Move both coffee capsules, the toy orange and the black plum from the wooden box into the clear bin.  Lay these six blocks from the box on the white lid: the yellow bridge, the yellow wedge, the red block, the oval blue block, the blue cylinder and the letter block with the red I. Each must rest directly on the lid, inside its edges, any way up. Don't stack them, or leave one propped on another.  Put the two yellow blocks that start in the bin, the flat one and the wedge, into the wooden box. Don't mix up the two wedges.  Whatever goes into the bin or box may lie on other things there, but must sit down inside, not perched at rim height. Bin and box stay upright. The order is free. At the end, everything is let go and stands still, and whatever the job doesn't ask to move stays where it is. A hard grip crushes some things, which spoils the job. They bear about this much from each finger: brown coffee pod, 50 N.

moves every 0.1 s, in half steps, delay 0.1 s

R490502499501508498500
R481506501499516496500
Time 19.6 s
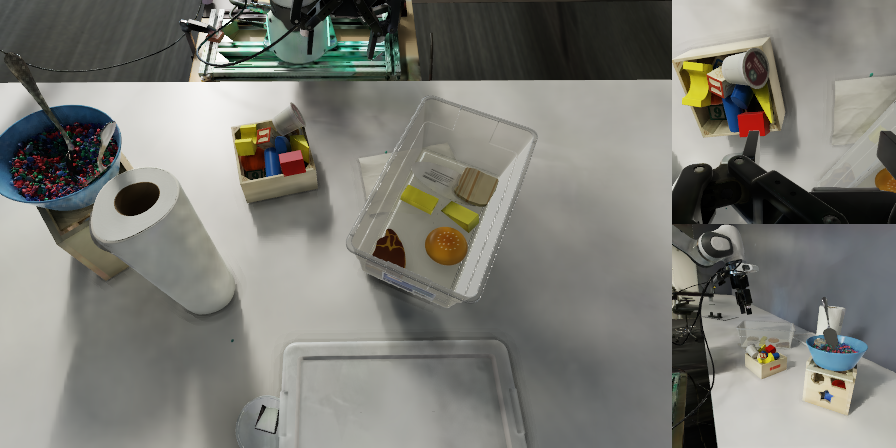C562 R497619383486598484599514504087e477529507

R471512500500532492500
R465518501501542490500
R465520501499550487500
R469522500500552485500
R473522499500554485500
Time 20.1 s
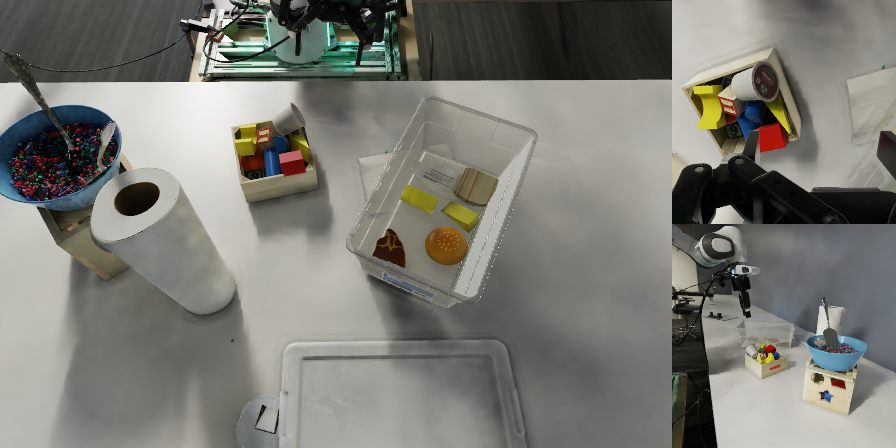C562 R491622383488598488598510481087e478529506

R476522496499554487500
R479522494501556488500
R481524495501556488500
R483526493503556488500
R483526493503556488500
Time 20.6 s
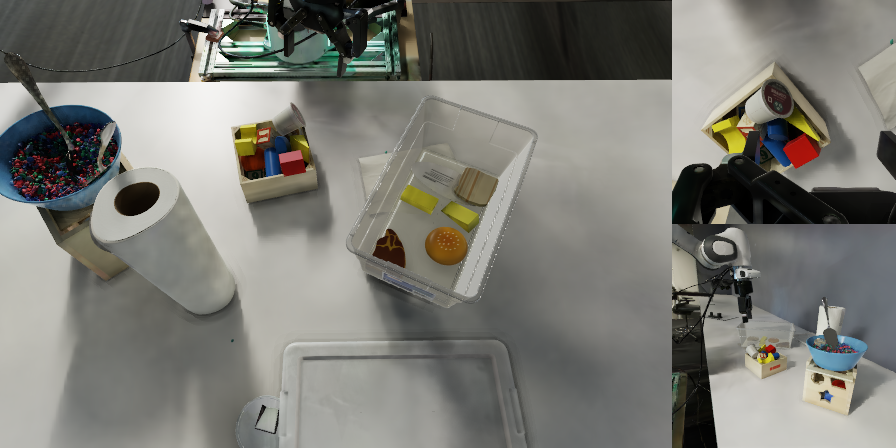C562 R486625384491599492586504450087e480529505

R483526493503556490500
R483526493503556490500
R483528493505556491500
R483528493505556491500
R481530493505556491500
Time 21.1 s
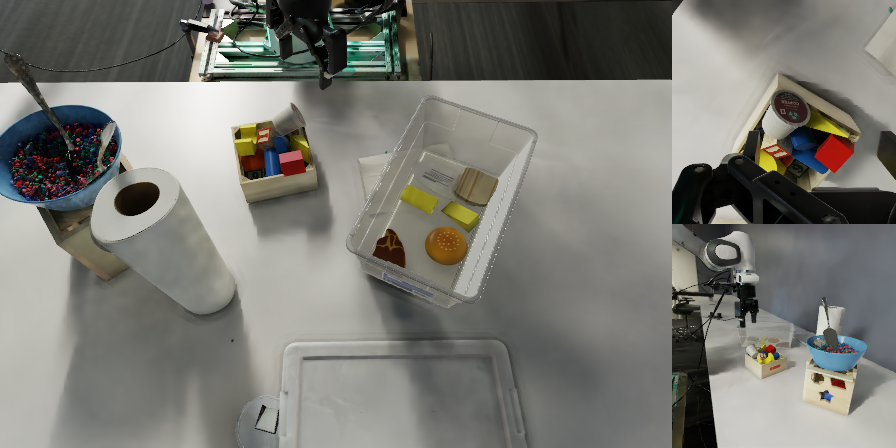C562 R483629384494600496565501424087e482528501

R481530493505554491500
R488524492504540493500
R490522491503534495500
R492520492503530497500
R492518492501530496500
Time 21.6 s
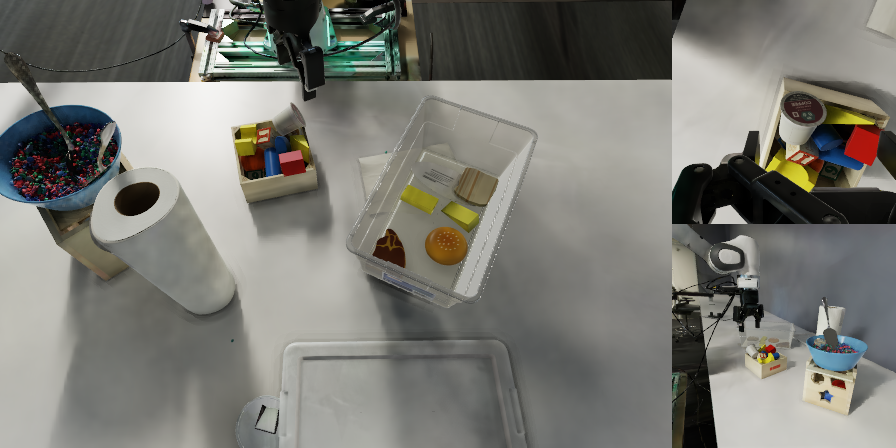C562 R479633384496600500546502411087e483527498

R494516492501524496500
R494516492501520496500
R491518494501520496500
R491518494501518496500
R495514495501514496500
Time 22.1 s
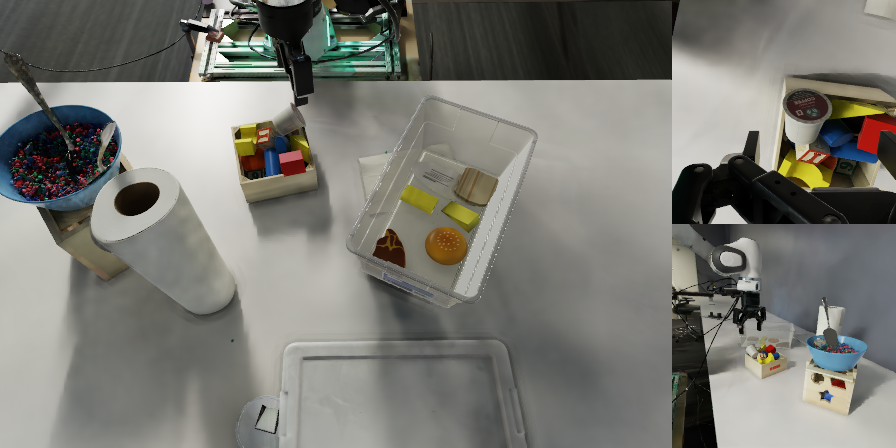C562 R477635384497600501534502406087e484527496

R498510493501510496500
R502506494501506496500
R502506492
R504504493
R504504493
